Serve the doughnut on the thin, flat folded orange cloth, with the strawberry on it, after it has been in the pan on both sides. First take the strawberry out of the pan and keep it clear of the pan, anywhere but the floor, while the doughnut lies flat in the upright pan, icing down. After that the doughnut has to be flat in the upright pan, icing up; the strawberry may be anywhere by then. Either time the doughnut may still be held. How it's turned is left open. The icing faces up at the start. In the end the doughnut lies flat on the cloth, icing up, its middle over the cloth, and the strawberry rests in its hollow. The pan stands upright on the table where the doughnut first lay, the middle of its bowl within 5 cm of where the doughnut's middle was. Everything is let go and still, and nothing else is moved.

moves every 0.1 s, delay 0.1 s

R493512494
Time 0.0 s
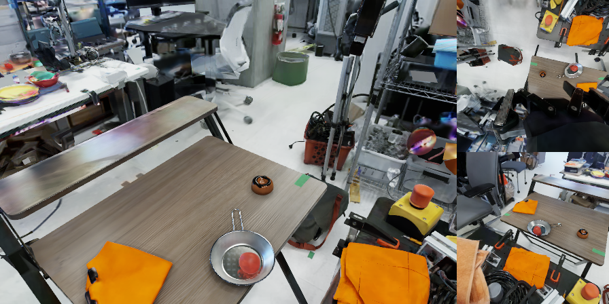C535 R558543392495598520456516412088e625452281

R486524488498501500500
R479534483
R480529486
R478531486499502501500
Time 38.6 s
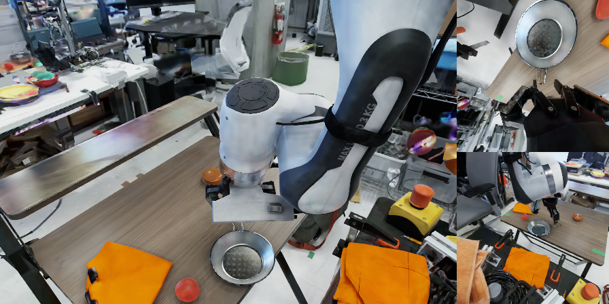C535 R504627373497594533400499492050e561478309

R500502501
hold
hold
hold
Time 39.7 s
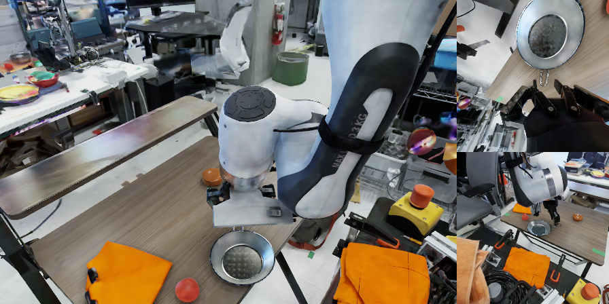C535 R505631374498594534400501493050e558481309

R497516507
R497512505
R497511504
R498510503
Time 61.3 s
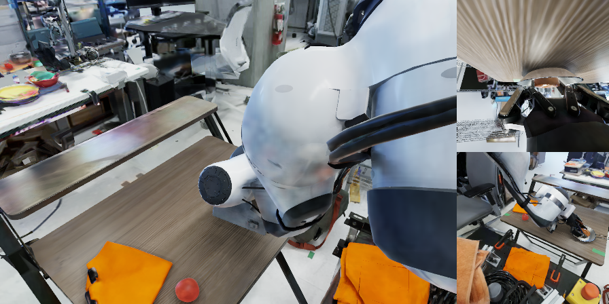C535 R525639416536557574410500544060e535522292

R501502499
R501502498
R501502497
R501502497
R501502497
R501502497
R501502497
R501502497
R501502497
R501502497
R501502497
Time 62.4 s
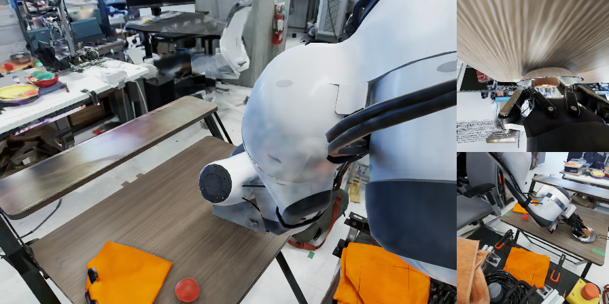C535 R525639416536557574410500544060e535521293

R501502497
R501489498
R501475498
R502462499
R503450500
R505454501491487482490
R507463500483474465490
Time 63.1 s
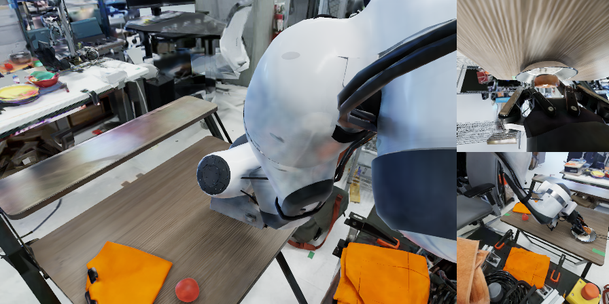C535 R523634416535559573410500543060e536517293

R508474499477464453490
R509483498473460447490
R508488499471458445490
R507488500471458444490
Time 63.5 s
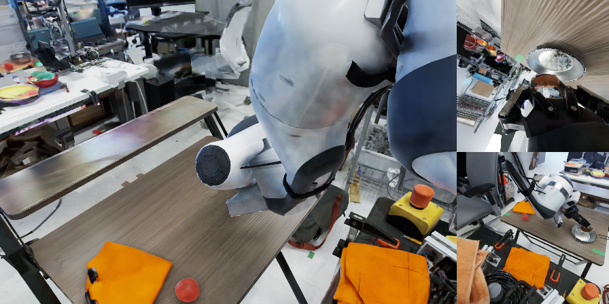C535 R524629416535558574412546506060e539509296

R505488502471457444490
R504487503471456443490
R504488503471456443490
R505489503472456443490
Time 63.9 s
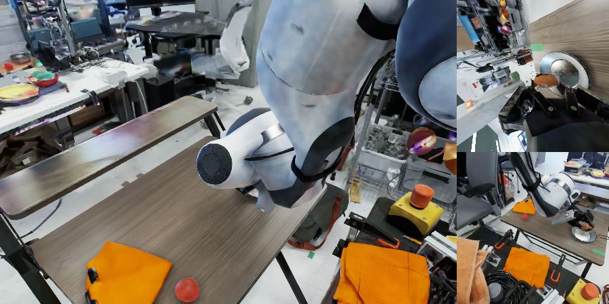C535 R524629415535559573458580456060e542504302

R505490503472456443490
R506492503472456443490
R507493502472456442490
R507494502471456442490
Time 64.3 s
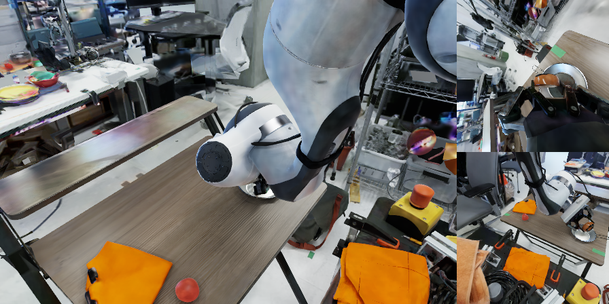C535 R524628416535559573529567432060e545500308

R508494502471456442490
R508495502471456442490
R509505503484470455490
R510513503497483469490
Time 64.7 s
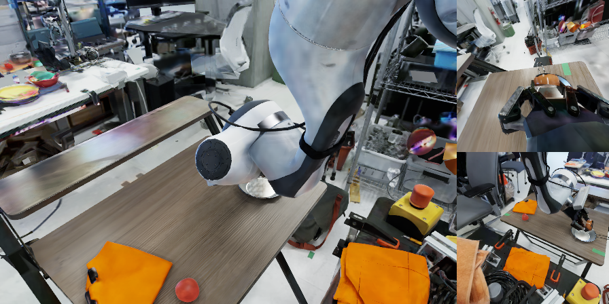C535 R523627416535558573583518446060e547498312

R510520503505492480490
R508520503506496486490
R506519504506497490490
R505515506506498493490
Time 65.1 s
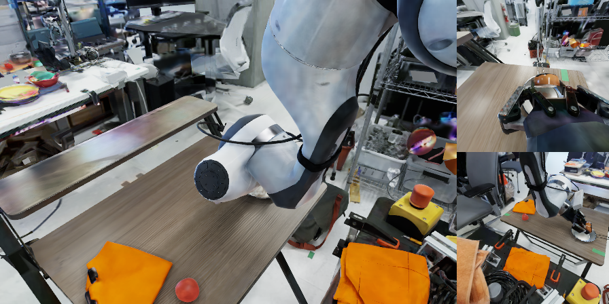C535 R525631416538552576589502454060e546502312

R505512507506499494490
R506510507505499495490
R506509506505499496490
R506510505504499496490
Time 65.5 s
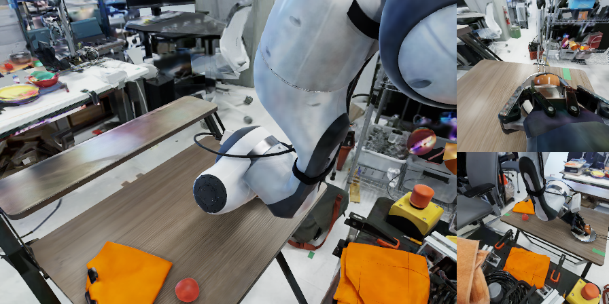C535 R525635416538550578589501455060e544507312

R506510505504500496490
R506508505504500496490
R506505505504500497490
R507504504503500497490
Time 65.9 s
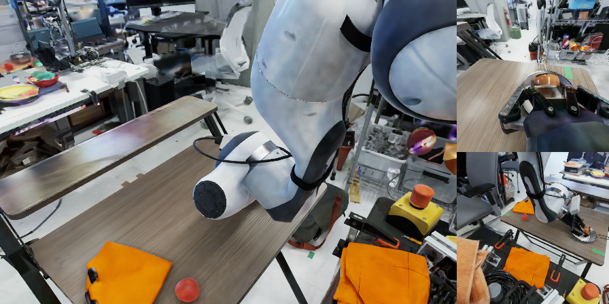C535 R524637417539549578590501455060e543510312

R507502503503500497490
R508501503503500497490
R508501503503500497490
R507501503502500497490
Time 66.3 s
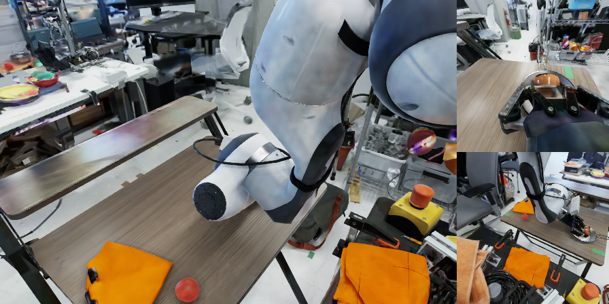C535 R525638417539548579589501455060e543511312

R504500502502500498490
R501499501
R500498500501500499514
R500499499500500500512
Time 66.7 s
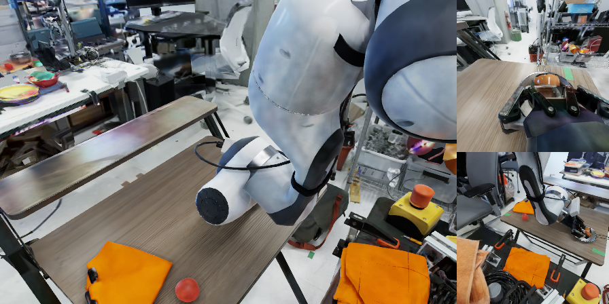C535 R526638418539546580590500456060e542512311

R501499499500501500512
R502500499499501500505
hold
hold
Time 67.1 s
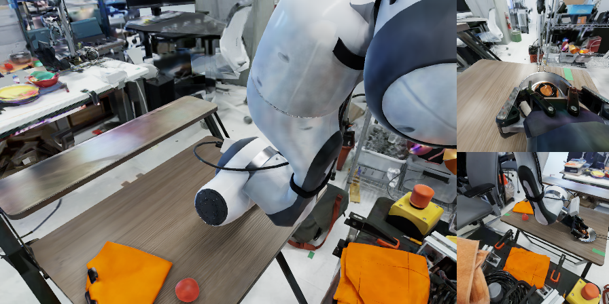C535 R526638418540545580590500456072e541513310

hold
hold
hold
hold
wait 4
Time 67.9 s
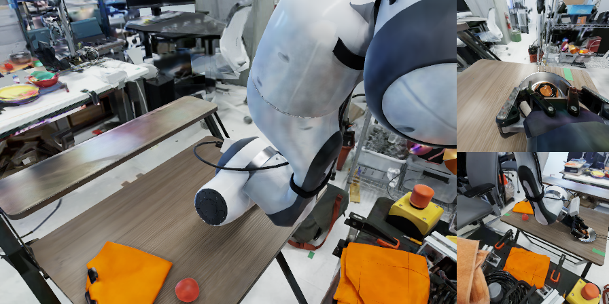C535 R526638418540545580590500456072e541513311

hold
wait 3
R499492499
R499483499
R499482497493500504500
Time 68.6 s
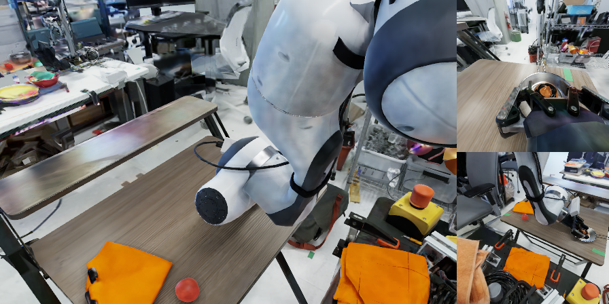C535 R526637418540545580590499456072e542512311

R499483496486500508500
R500488494480500511500
R501490493476501513500
R502492492475501514500
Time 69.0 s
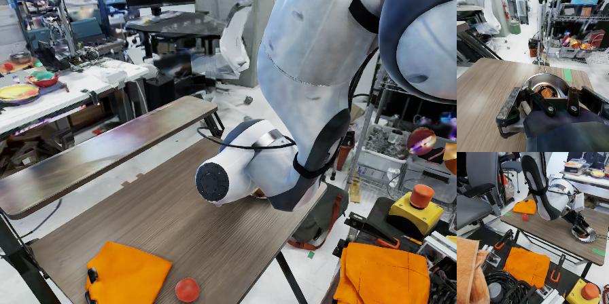C535 R525634418537556574590499456072e546505314

R500493490475500514500
R499493488475499514500
R498494487475499514500
R497495486476499514500
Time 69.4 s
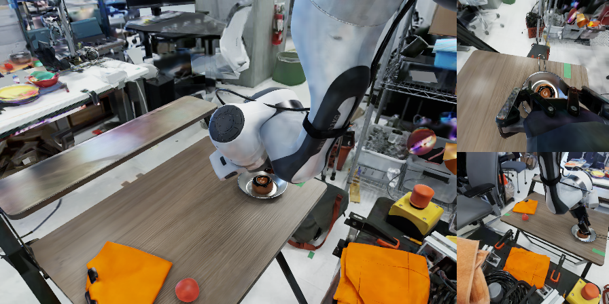C535 R525632418530577556589499455072e556495324

R497495487476499514500
R497496487476499514500
R497496488476498514500
R497496489477498514500
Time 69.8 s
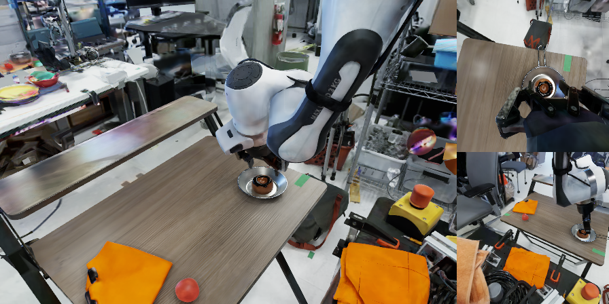C535 R524631415519592534589499454072e569489334

R499497489477499513500
R499498488477499512500
R498498489477499512500
R497500493484499508500
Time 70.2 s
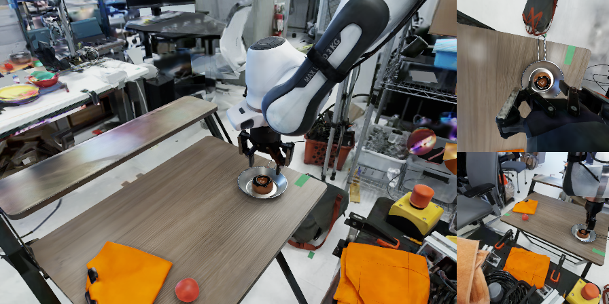C535 R524629413505599511589500455072e582488342

R496503497491499504500
R495507497495500501500
R493510495497500500500
R494510496
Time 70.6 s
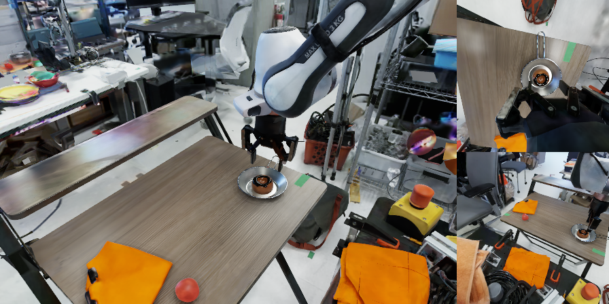C535 R524627412500600501590501456072e588488345

R497510498
R498509500
R499506501
R499503502
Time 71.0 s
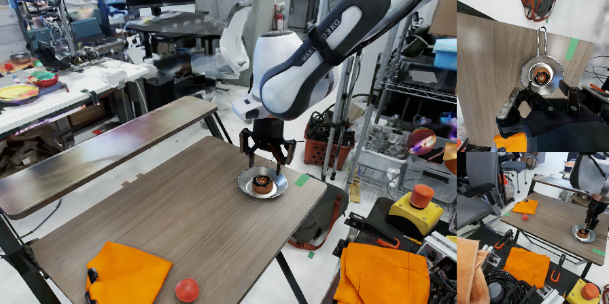C535 R523629411500600500589500455072e587489346

hold
hold
R501498500
R501499499
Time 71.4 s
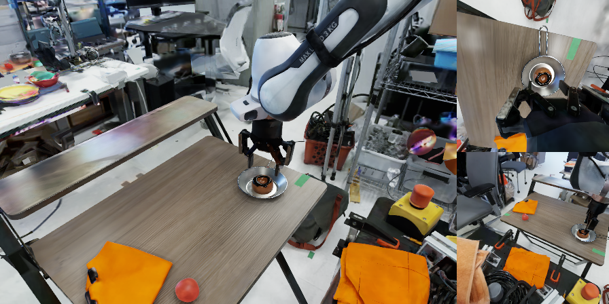C535 R523630412500600499589500455072e587490347

R502499499
R503499500
R503499500
R503499500
R502498499
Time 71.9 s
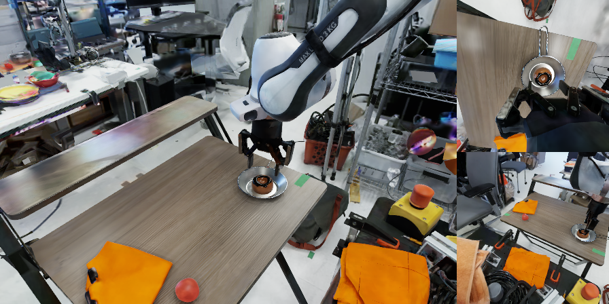C535 R523630412500600499589500455072e587490347

R501498499
R500498499
R500498499
R501498499
R501498499
R501499499
R501499498
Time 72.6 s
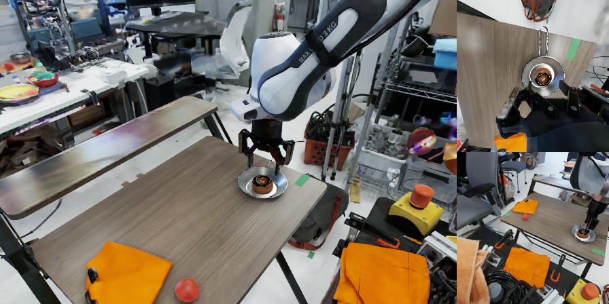C535 R523629412500600500590500455072e587490346

R501500498
R501500498
R501500498
hold
hold
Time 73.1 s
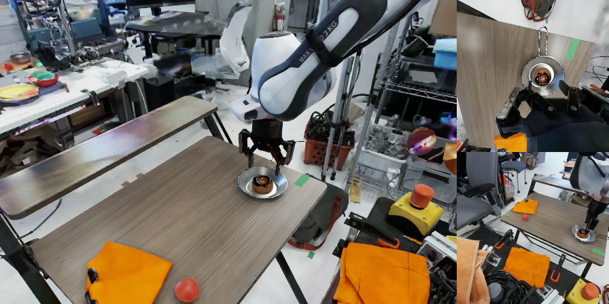C535 R523629412500600500590500455072e587490346

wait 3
R500510501
R499517501
R498522501
R496525502
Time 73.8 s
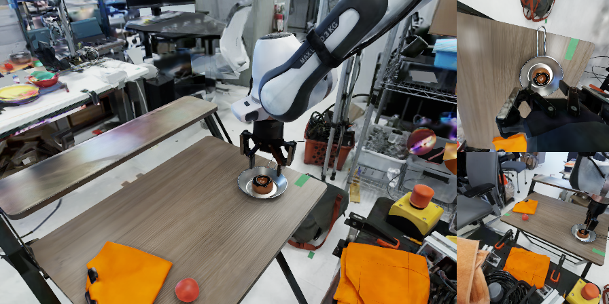C535 R524630411501600499590499456072e587490346

R494525504
R493521506
R493519508
R492517509
